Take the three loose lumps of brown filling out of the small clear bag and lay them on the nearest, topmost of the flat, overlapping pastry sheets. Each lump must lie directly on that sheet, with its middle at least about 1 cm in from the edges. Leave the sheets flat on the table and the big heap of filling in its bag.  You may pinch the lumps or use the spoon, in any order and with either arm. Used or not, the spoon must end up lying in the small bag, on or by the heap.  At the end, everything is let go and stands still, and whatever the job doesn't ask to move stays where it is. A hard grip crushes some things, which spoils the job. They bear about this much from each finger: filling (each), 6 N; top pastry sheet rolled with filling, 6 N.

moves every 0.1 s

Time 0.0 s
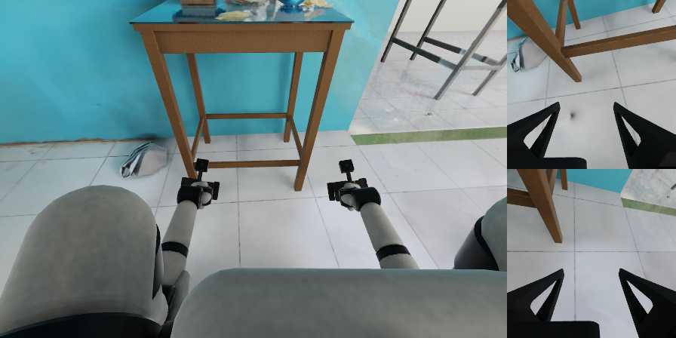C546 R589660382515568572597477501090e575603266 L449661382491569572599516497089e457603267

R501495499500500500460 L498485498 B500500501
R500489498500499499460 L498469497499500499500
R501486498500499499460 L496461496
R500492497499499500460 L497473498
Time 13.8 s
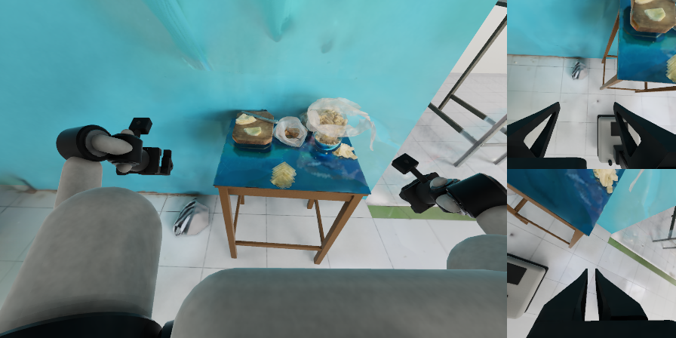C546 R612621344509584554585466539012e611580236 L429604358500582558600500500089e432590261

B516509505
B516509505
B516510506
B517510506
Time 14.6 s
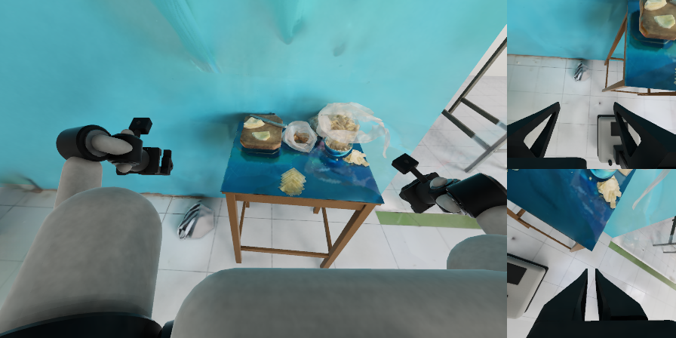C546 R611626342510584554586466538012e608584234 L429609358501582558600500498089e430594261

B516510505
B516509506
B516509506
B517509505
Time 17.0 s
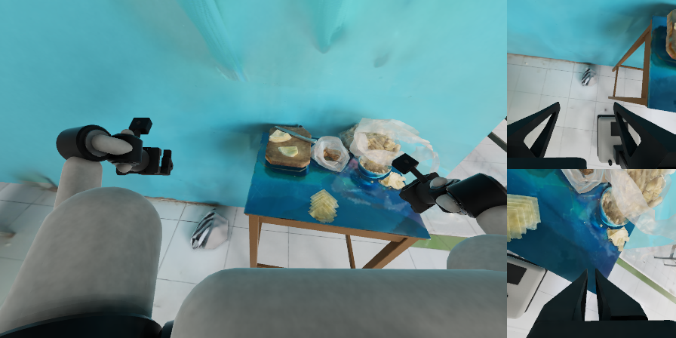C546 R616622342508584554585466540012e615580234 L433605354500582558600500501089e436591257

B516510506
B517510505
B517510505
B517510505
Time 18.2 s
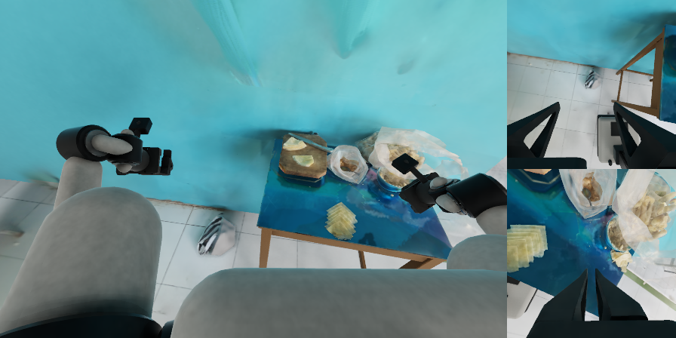C546 R612625346508584554585466540012e612583238 L429608357499582558600500501089e433594260

B517509505
B517509506
B516510506
B516510505
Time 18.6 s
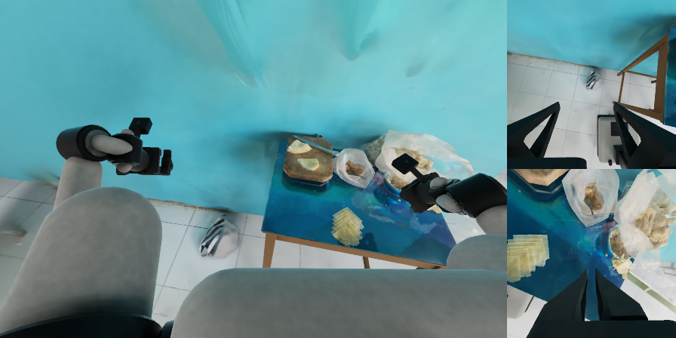C546 R611627344509584554586466539012e609585236 L428610358500582558600500500089e430595261

B516510505
B517510505
B517509505
B517509506
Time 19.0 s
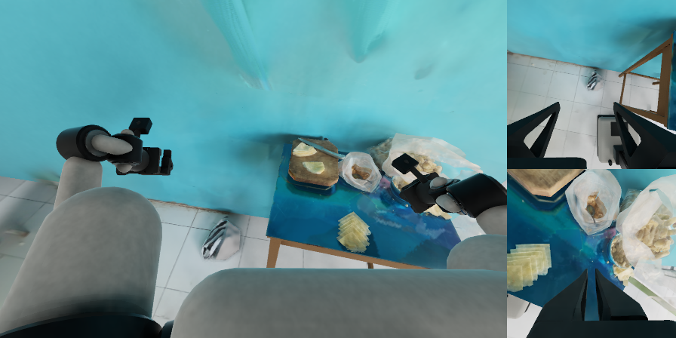C546 R611625346509584554586466539012e609583238 L428608361500582558600500499089e430594264

B517509506
B517510505
B517510505
B517510505
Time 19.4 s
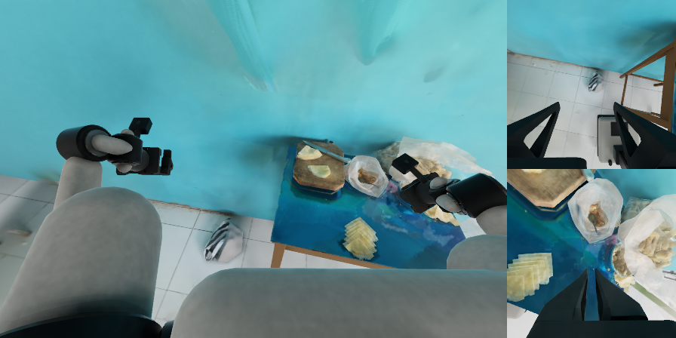C546 R612624348508584554585466541012e613582240 L429607359499582558600500502089e433592262

B516510505
B516510505
B516509505
B517509506
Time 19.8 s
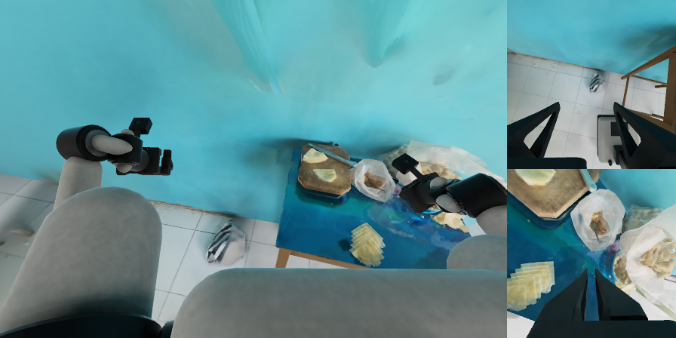C546 R614627350508584554585466540012e614585242 L431610362500582558600500501089e435596265

B517509505
B517510505
B517510506
B517510506
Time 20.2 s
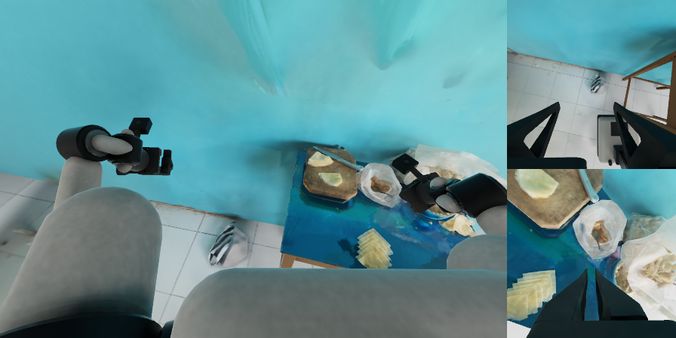C546 R613624346508584554585466540012e612583237 L429608358500582558600500501089e433593261

B517510505
B512507504
B508505502
hold
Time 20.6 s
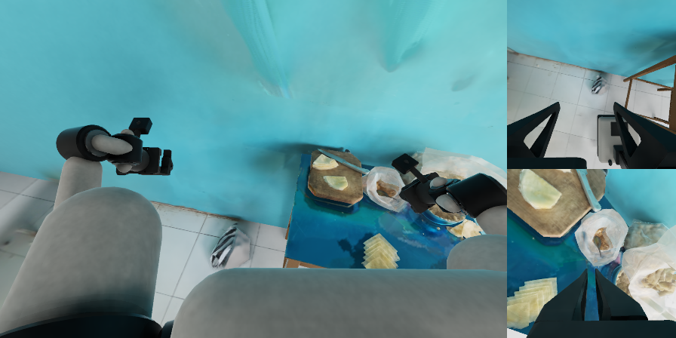C546 R613624344509584554586466539012e612583236 L430608359500582558600500500089e433593261

hold
hold
hold
R502502505500493497500
R504504509500486495500
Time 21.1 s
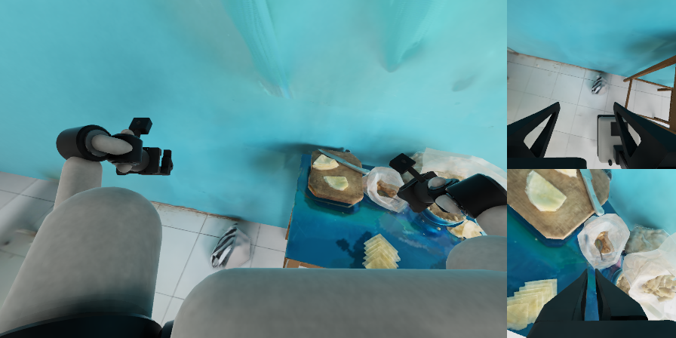C546 R612625346506583555582465545012e613581236 L430608358500582558600500500089e433593261

R507506510500484493500
R509506510499484492500
R506506510499483493500
R507506511499483493500
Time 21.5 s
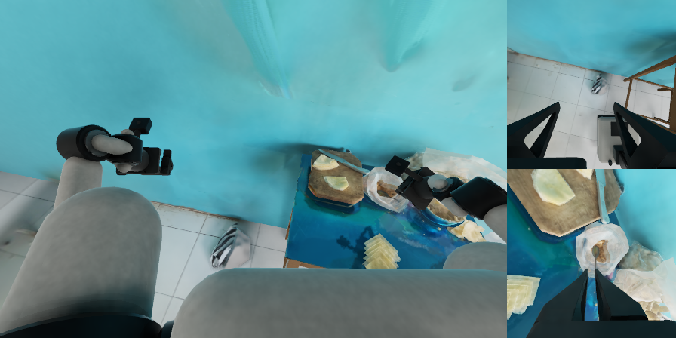C546 R614626350501583556567458561012e617574237 L430608358500582558600500500089e433593261

R507507510499483493500
R507506511499483492500
R506507510499483492500
R507506511500483493500
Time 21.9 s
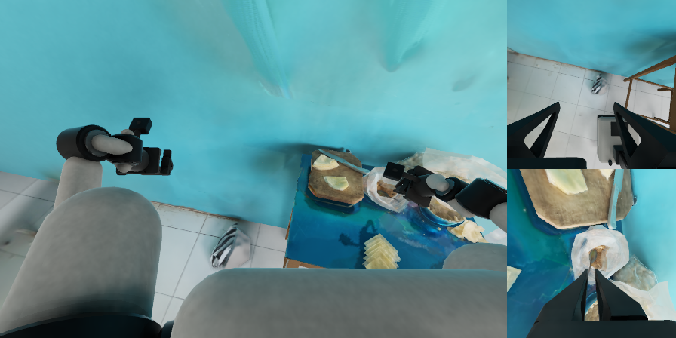C546 R616630354495584554546454576012e620568241 L430608358500582558600500500089e433593261

R508502514500483493500
R508502514500483492500e508473523
R507500515501483492500
R509497517502483492500
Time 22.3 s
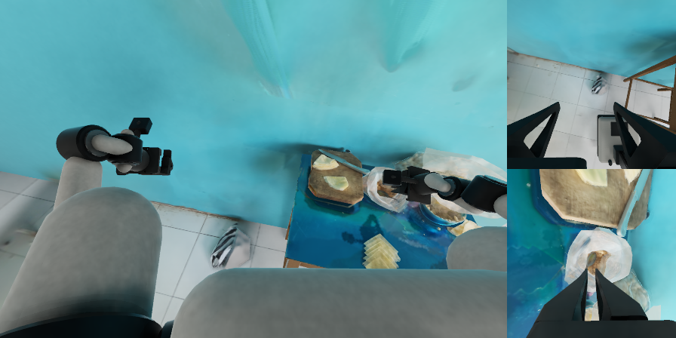C546 R617635357489586550521453585012e623560249 L430608358500582558600500500089e433593261

R508496519502484493500
R505498520503485494500
R500504517502492497500
R499507513
